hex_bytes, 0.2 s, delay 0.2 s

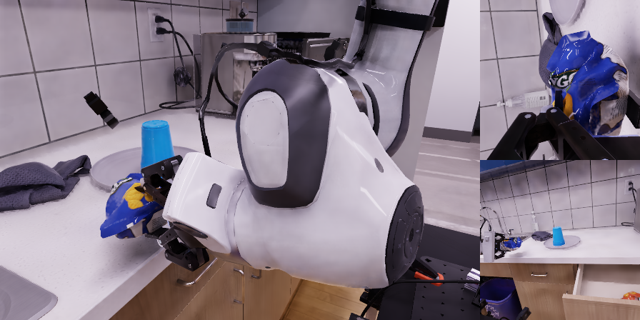R -130 235 414, -72 30 63, 23 95 -20, 62. Camera 317, 0 36 93, 100 0 0

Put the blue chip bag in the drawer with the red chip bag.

92B7B688C7C98FB84D4A6
